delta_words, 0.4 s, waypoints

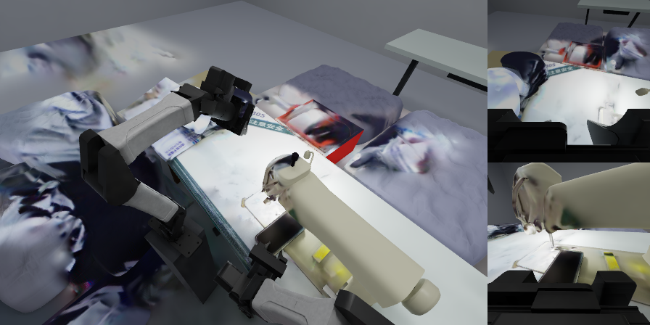R 102 714 255, 53 15 84, 84 7 -54, 38. L -23 505 586, 45 66 60, 80 1 -60, 74. Camera 922, 1 76 65, 100 -1 0

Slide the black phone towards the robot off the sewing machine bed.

R left 47 down 14 near 30 tipnear 4 ccw 3 tipleft 7 close 1 L right 0 tipaway 0
